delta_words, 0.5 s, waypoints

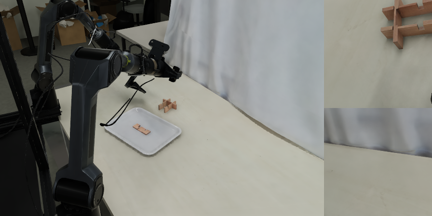R 27 441 943, 51 42 75, 79 12 -60, 90. L -58 569 1072, 73 67 -12, -53 46 -71, 88. Camera 656, 0 55 84, 100 0 0

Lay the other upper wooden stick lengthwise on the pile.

R left 8 down 162 away 50 tipnear 11 cw 2 tipleft 1 close 1 L right 8 up 4 away 40 tipnear 32 ccw 3 tipright 4 open 1
